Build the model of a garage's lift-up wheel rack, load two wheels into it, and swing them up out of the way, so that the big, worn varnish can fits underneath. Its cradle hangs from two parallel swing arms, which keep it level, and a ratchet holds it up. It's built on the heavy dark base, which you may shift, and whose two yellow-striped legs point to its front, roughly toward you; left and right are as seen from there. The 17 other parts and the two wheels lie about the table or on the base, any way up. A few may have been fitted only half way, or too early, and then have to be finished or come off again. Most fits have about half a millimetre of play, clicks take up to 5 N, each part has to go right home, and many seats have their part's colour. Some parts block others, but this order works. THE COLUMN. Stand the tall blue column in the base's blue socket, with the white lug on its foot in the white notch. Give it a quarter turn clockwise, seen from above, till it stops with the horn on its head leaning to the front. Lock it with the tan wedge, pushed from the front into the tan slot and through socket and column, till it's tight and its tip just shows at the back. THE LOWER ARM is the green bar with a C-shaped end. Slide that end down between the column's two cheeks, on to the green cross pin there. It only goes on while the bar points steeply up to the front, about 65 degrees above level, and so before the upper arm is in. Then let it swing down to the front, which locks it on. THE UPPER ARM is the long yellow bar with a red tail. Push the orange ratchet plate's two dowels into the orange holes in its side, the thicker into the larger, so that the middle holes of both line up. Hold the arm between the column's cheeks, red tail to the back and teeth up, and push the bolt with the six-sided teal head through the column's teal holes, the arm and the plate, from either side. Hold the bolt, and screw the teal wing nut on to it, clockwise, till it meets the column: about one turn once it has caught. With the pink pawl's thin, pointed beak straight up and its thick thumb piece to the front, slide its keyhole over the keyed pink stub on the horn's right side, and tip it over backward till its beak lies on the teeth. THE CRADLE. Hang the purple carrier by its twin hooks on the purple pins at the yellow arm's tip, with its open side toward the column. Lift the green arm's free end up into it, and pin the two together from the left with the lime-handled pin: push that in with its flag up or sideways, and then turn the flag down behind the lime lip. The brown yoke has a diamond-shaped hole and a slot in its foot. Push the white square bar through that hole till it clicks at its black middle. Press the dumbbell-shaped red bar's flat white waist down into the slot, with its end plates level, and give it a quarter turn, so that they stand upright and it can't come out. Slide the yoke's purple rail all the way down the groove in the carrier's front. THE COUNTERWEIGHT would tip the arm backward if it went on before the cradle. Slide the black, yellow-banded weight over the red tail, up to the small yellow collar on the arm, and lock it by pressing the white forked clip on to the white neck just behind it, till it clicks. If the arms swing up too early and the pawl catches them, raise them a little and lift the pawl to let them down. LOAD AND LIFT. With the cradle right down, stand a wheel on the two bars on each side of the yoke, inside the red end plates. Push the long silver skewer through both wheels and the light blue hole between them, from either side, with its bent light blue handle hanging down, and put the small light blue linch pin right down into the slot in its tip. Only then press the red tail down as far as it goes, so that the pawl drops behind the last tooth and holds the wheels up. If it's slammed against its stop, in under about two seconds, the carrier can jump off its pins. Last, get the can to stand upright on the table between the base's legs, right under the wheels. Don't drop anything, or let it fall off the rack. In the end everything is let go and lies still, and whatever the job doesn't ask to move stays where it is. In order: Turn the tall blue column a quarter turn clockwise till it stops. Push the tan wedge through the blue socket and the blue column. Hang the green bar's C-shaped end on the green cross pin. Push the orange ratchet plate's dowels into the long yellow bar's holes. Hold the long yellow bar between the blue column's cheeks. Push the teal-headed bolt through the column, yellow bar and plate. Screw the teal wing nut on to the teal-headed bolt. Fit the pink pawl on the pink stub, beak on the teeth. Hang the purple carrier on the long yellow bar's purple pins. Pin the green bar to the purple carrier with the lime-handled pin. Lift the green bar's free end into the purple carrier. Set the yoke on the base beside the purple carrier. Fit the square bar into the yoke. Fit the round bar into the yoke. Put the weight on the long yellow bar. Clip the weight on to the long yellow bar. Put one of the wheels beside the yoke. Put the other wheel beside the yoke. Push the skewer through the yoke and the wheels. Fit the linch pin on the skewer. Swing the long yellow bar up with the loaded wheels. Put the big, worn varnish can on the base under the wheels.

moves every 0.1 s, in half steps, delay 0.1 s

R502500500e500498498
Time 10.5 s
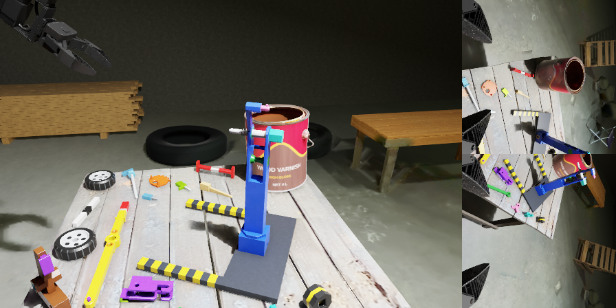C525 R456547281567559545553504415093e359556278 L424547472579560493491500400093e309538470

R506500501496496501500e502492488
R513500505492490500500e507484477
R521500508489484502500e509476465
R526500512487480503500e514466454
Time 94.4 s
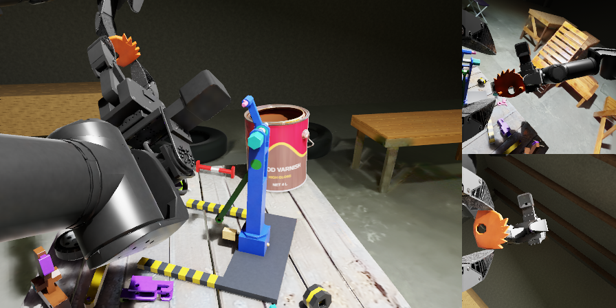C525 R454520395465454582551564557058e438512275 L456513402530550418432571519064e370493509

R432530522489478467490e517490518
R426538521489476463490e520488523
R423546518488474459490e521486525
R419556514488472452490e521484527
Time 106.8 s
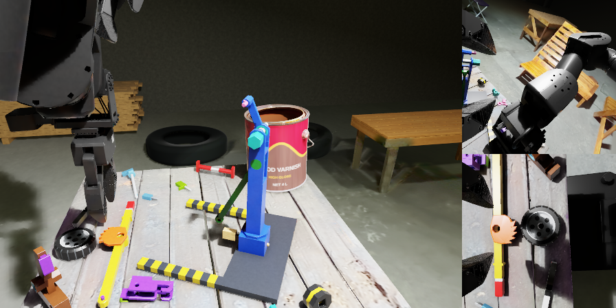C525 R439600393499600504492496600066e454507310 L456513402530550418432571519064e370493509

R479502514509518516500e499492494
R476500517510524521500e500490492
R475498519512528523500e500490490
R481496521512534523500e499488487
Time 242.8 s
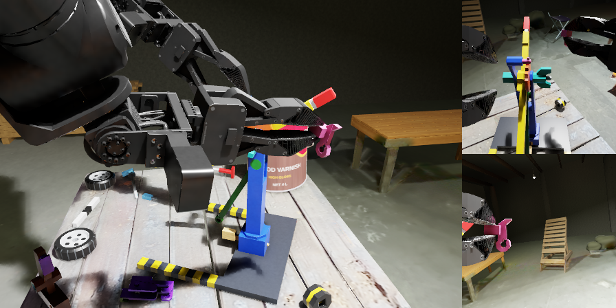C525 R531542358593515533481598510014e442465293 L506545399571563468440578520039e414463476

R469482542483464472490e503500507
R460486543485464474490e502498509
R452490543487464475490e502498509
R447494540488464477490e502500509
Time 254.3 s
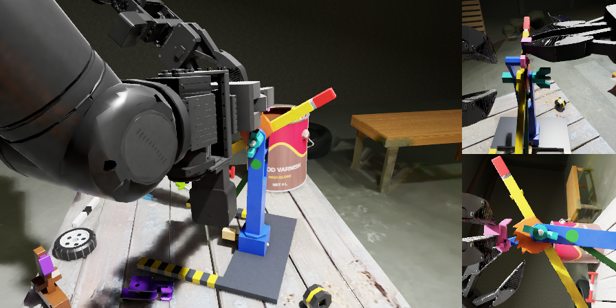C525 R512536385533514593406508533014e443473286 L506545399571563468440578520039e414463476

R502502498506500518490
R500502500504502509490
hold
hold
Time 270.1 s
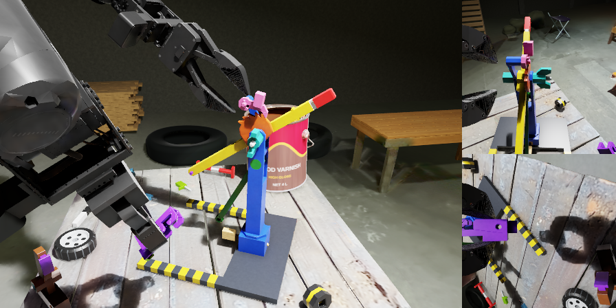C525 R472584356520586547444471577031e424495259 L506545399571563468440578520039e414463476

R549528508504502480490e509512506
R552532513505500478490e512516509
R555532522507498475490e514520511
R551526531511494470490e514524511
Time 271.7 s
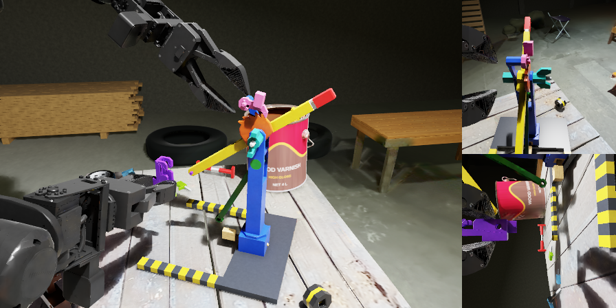C525 R470580391532527591406496534031e430511266 L506545399571563468440578520039e414463476

R496504501
hold
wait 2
R508510522e515512517
R523524566e538534551
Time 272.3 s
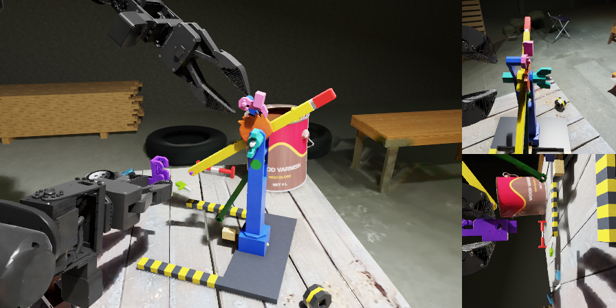C525 R468580392530526592405496532031e431512266 L506545399571563468440578520039e414463476

R525522583e543540560
R512508552e521524535
R503502513
R502504498
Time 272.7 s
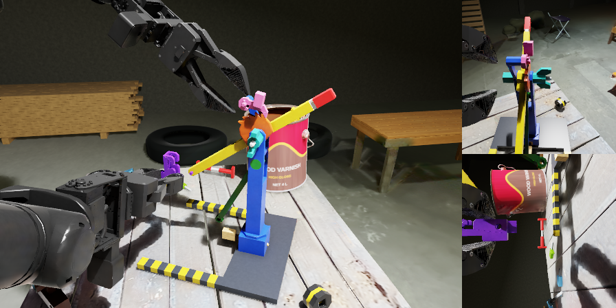C525 R471583403530525592405497531031e437517275 L506545399571563468440578520039e414463476

hold
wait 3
R511502494e500498500
R529504488498502502490e500496500
R536504485e500496498
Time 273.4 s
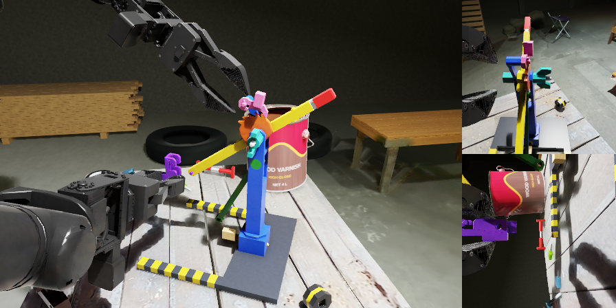C525 R472584403530526592405496532031e437518275 L506545399571563468440578520039e414463476

R524498491e500498500
R511496498
R502496500
R502496500
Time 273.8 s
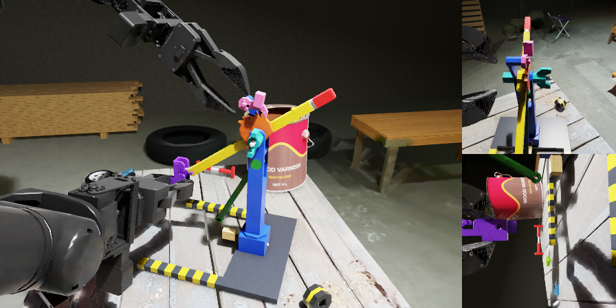C525 R476585401531527591406496533031e437517275 L506545399571563468440578520039e414463476

R502496500
R502496500
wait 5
R502500500
R504500499
R506500499
R506498499
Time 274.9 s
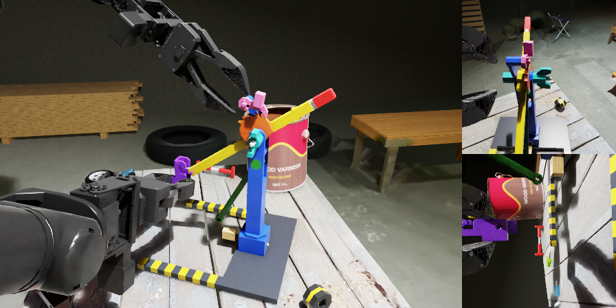C525 R477584401531527591406496533031e437517275 L506545399571563468440578520039e414463476

R504500499
R504500501
R504500499
R504500499
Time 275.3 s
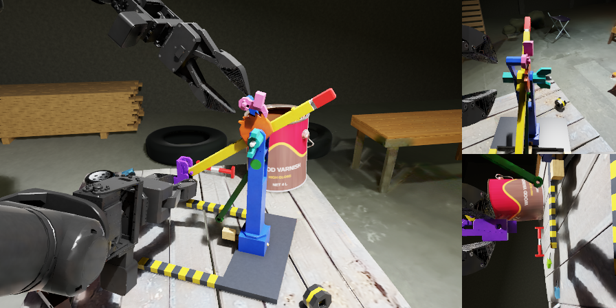C525 R478584400531527591406496533031e437517275 L506545399571563468440578520039e414463476

R504500499
R506500499
R506500501
R506500501
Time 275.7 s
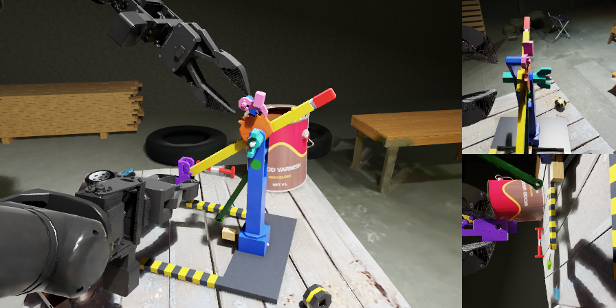C525 R479584400531527591406496533031e437517275 L506545399571563468440578520039e414463476

R504498501
R504498501
R504500501
R504500499
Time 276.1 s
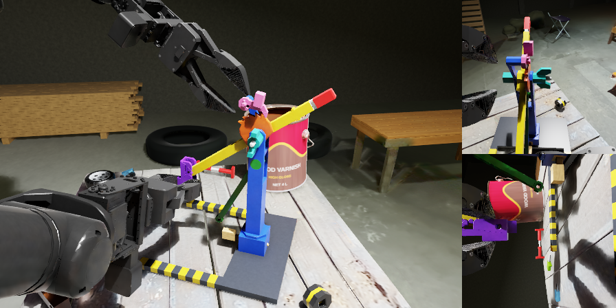C525 R480584400531527591406496533031e437517275 L506545399571563468440578520039e414463476

R504500501
R504500501
R504500501
R504500501
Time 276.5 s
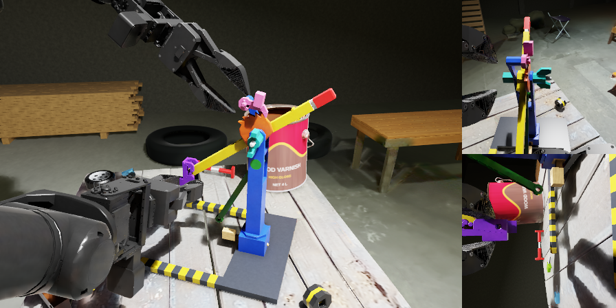C525 R481584400531527591406496533031e437517275 L506545399571563468440578520039e414463476

R504498501
R504498501
hold
hold
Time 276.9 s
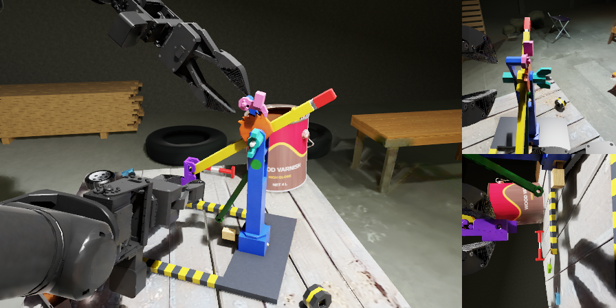C525 R481584399531527591406496533031e437517275 L506545399571563468440578520039e414463476

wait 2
R500502502
R500504500
R500504500
R498506500
R498508500
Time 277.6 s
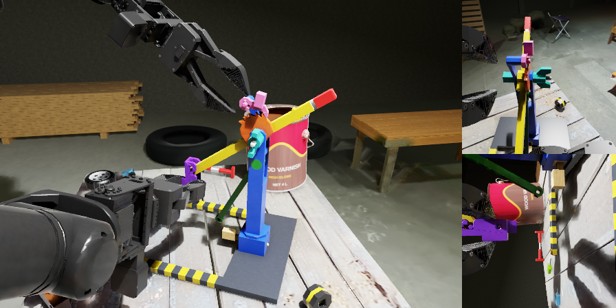C525 R482584400531527591406496533031e437517275 L506545399571563468440578520039e414463476

R498510500
R498510500
R498510500
R498508500
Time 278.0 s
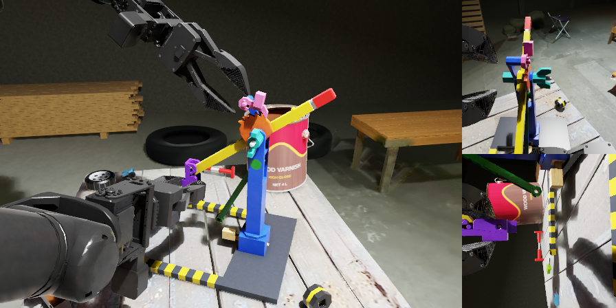C525 R482585400531526591406496533031e437517276 L506545399571563468440578520039e414463476

R498510498
R498510498
R498510498
R498510500
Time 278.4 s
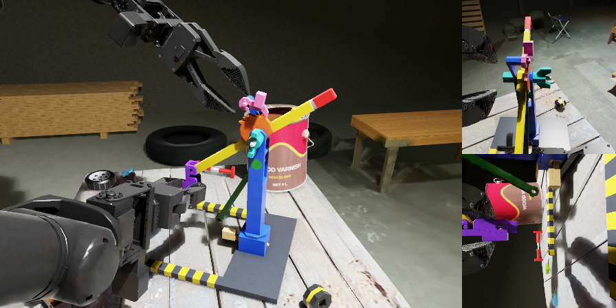C525 R482586400531526591406496533031e438518276 L506545399571563468440578520039e414463476

R498510500
R496508499
R496504497
R498504498
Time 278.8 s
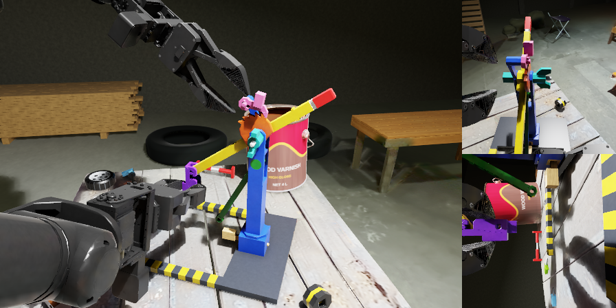C525 R482587400531527591406496533031e438518277 L506545399571563468440578520039e414463476

R498504500
R498504500
R498504500
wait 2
R498500500500500500519
R498500500500500498519
R500500500500500500517
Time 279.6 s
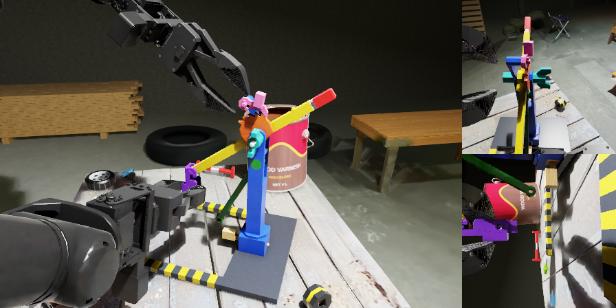C525 R482587400531526591406497533037e438519277 L506545399571563468440578520039e414463476

R500502500500500500508
hold
hold
hold
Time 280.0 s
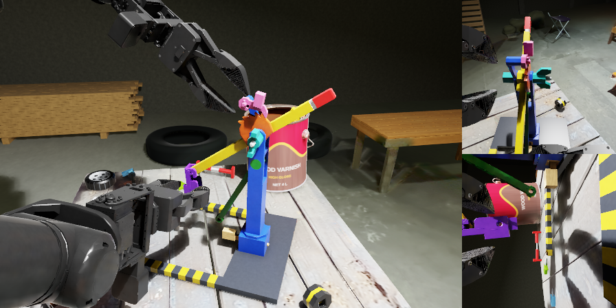C525 R482587400531526591406497533049e437518276 L506545399571563468440578520039e414463476

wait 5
R492494470e483488474
R473478417e451470432
R469472404e439464422
R484480448e464478458
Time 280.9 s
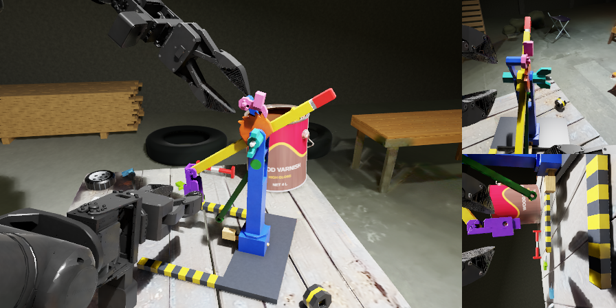C525 R478586390531527591406497533049e433516270 L506545399571563468440578520039e414463476

R494488491
R498494502
hold
hold
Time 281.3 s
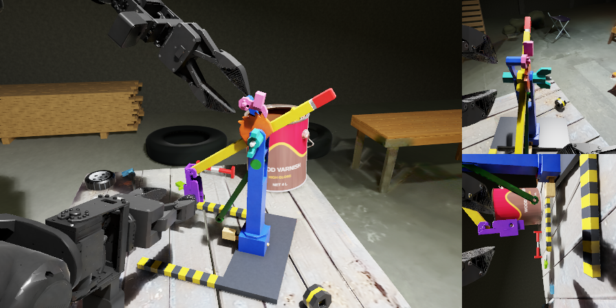C525 R477584386531526591406497533049e429514266 L506545399571563468440578520039e414463476

hold
hold
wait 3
L500516518497494505500e500512510
L500558567487474522500e499542533
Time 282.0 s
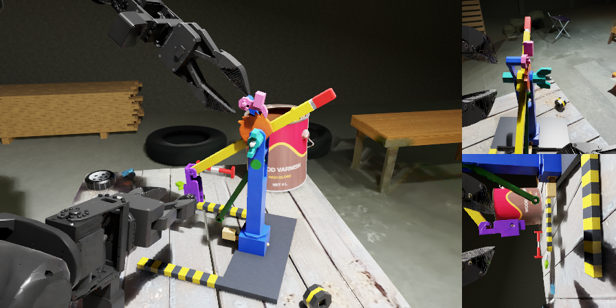C525 R477584386531526591406497533049e429514266 L506545399571563468440578520039e414463476

L487622630478450544500e493580560
L455678676470430563500e480612577
L404712694465420577500e460626584
L356718688467420581500e440622579
